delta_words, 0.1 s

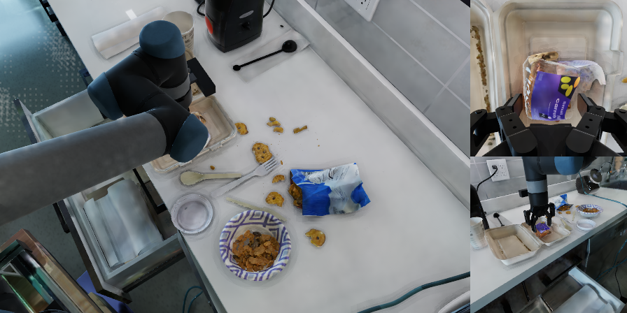R -131 768 483, 0 100 0, 51 0 -86, 70. Camera 815, 0 89 46, 100 0 0

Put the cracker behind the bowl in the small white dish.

R right 1 up 28 close 18
